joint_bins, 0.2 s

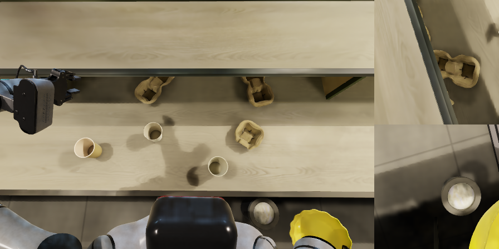R joints -60 73 -60 -83 -88 -76 -50, -65 -556 66, 17 -2 -99, 26 97 3, 6. L joints -41 -49 64 93 91 108 -102, 399 300 375, 55 -22 -81, -75 30 -59, 32. Camera 143 -10 858, 29 1 -96, 1 -100 -1

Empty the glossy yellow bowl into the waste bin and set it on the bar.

139 98 135 141 159 92 155 0 128 128 128 128 128 128 128 126
